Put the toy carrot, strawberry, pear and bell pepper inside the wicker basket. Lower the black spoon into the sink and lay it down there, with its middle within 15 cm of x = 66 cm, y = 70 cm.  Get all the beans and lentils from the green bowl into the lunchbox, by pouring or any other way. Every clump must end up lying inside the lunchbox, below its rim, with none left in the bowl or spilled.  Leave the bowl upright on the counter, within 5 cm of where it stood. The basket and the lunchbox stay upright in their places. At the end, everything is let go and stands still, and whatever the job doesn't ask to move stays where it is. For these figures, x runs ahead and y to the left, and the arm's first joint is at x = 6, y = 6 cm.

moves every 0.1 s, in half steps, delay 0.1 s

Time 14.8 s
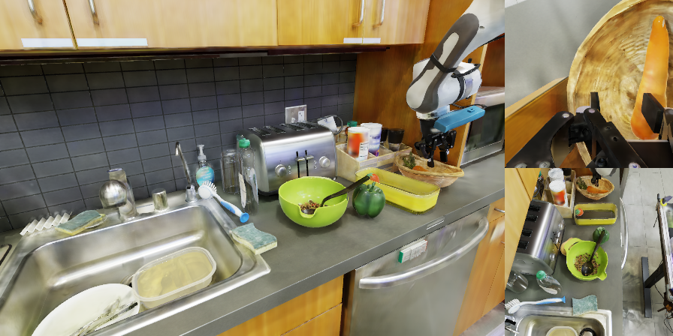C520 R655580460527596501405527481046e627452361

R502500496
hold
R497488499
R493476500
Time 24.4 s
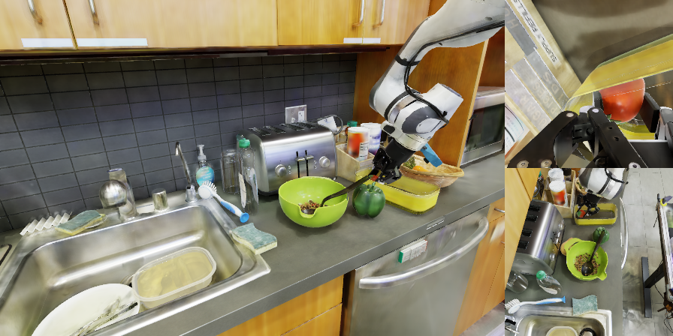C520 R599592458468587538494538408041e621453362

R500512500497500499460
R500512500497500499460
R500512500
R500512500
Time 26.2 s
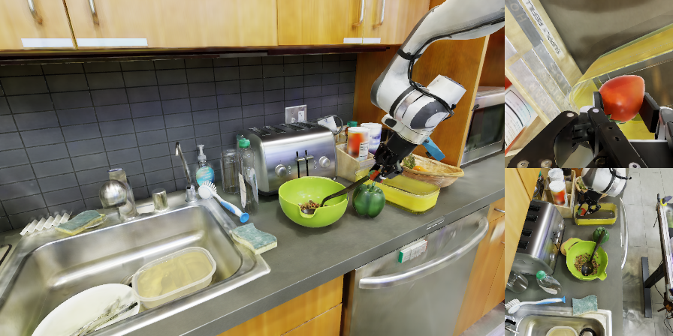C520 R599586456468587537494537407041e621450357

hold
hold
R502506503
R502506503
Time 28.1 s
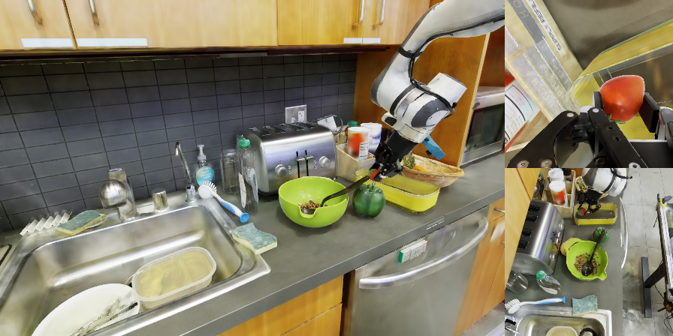C520 R599586456468587537494537407040e621449356

hold
R503478498
R503456498
R514418496499496494490
R521384492496494490490
R535376481492490484490
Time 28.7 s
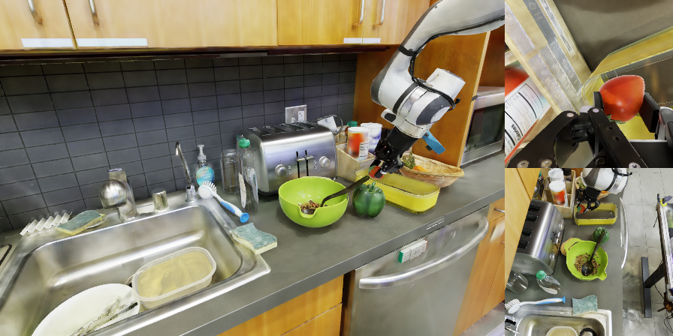C520 R601580459470589536498537407040e622447352

R546384467492488479490
R561412458487484471490
R573438458485482464490
R580466463482480459490
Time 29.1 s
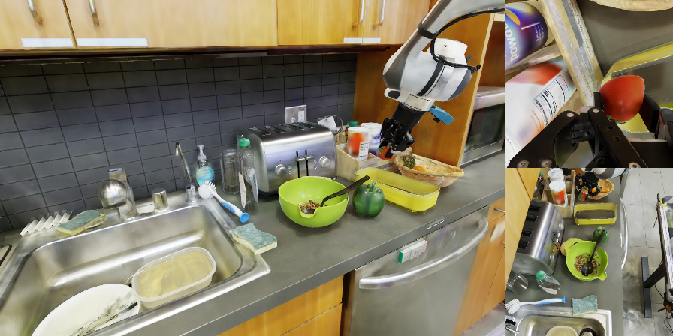C520 R610565458481594529512531406040e625443343

R584484469483480457490
R587498477483478457490
R588506486483478457490
R584518491484478458490
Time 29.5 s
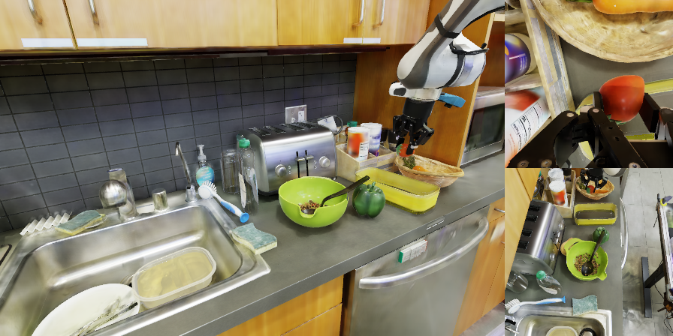C520 R624565454501598519530518406040e627442340

R580530496485478460490
R564548501486482466490
R547556504489486474490
R529552506491490482490
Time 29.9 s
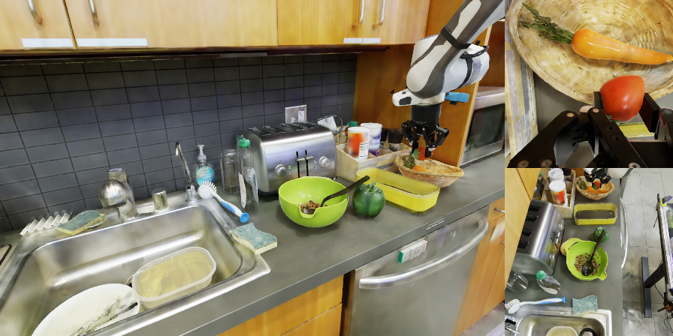C520 R636570452519597513542504409040e627444344

R514548508495496489490
R504540510
R497534511
R493526511
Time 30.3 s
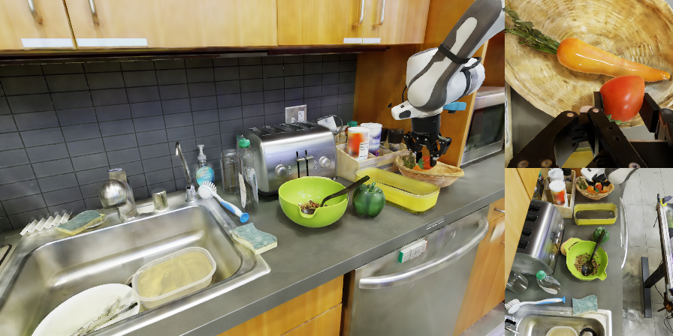C520 R639577452524597509544498410040e627446349

R491522512
R491520512
R491518512
R489520513
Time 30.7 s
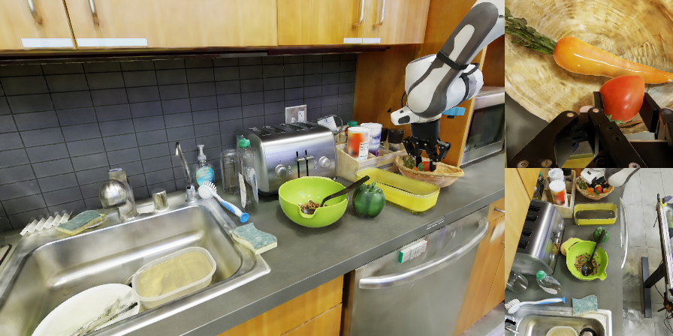C520 R640580452524597509544497410040e627447352

R488518512
R488512512
R488506512
R488502512
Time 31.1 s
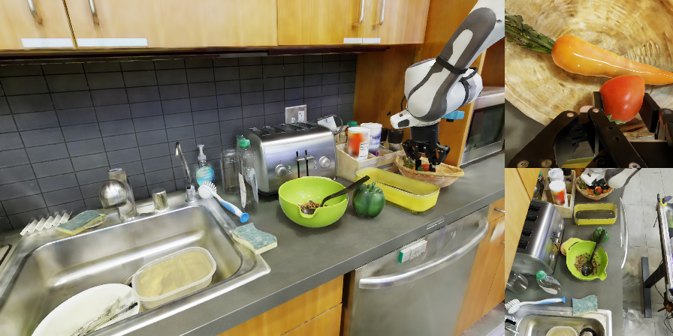C520 R640583452524597509544497410040e627448353

R488500512
R491500508
R493500504
R496502500
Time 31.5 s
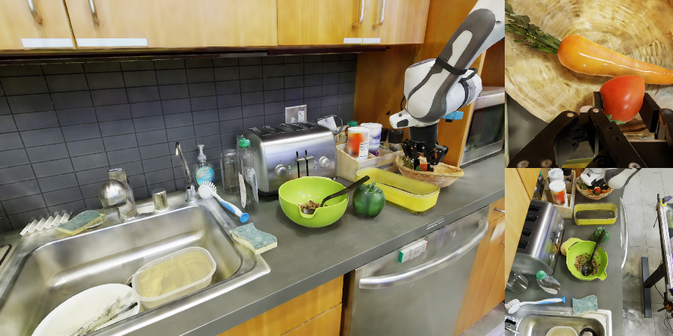C520 R639582453523597511544500410040e627448354

hold
hold
hold
hold
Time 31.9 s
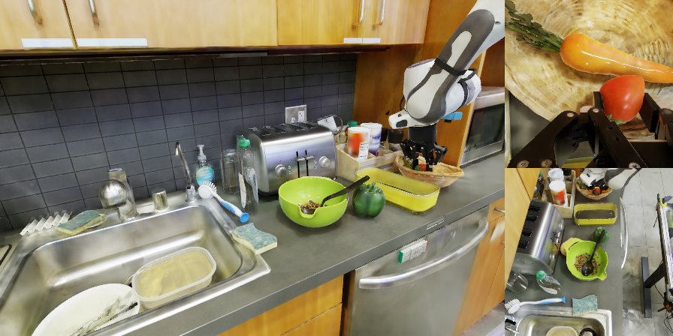C520 R638583453523597511544500410040e626448354

hold
R499500498500498500515
R499500498500498500515
R499500498498498501515
R499500498498500501509
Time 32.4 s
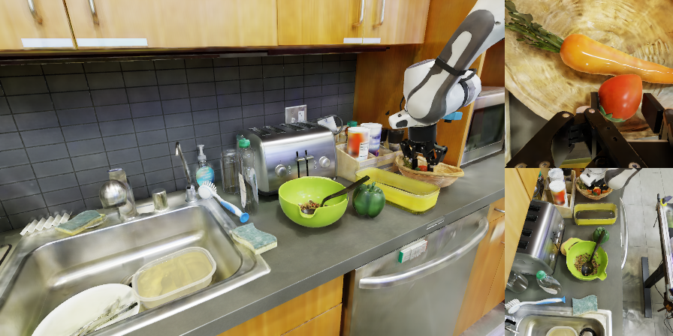C520 R638583453523597511544500410055e627448354

hold
hold
hold
hold
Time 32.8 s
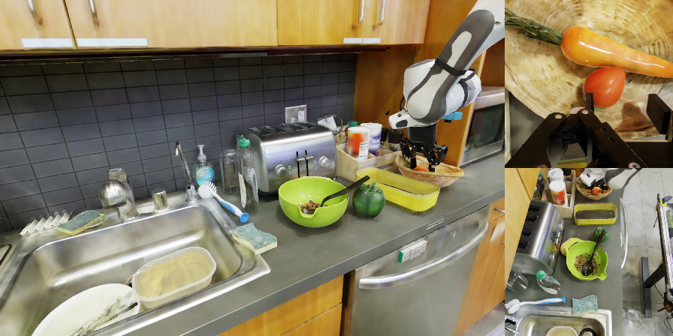C520 R638583453523597511544500410056e627448354

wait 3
R498486497
R494474494
R489454493
R484436489
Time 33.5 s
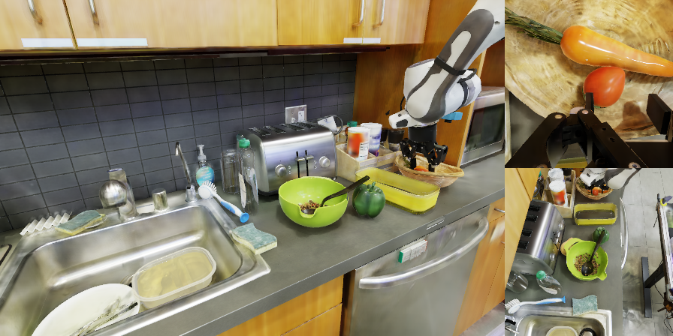C520 R638582453523597511544500410056e626447353

R466424479500502500500
R451420469500504500500
R435428455500508500500
R424438445499512503500
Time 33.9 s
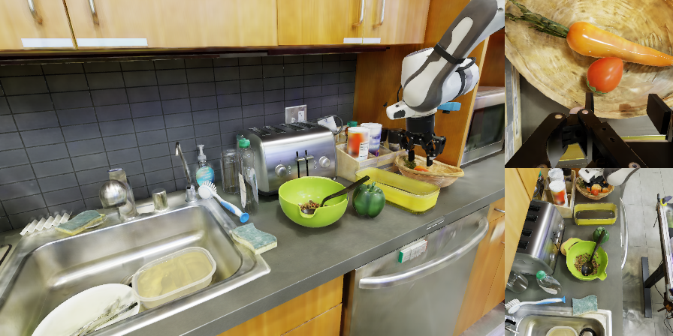C520 R633573452523597511543500410056e626445347

R429450441499514503500
R426458437499516503492
R425462435501518502492
R422464433501520502495
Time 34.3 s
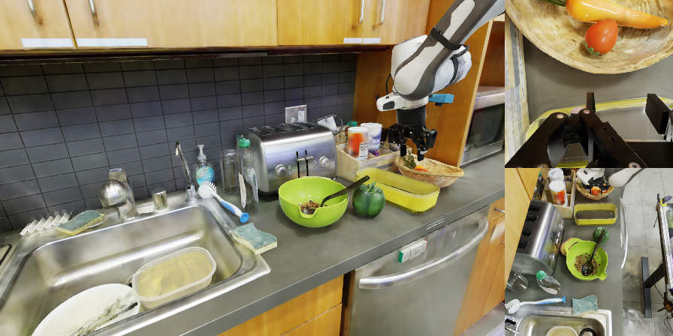C520 R621568446521597509539500408047e624442340

R440470443500516500500
R440472443500516500500
R438472444501518502500
R430472439501520502500
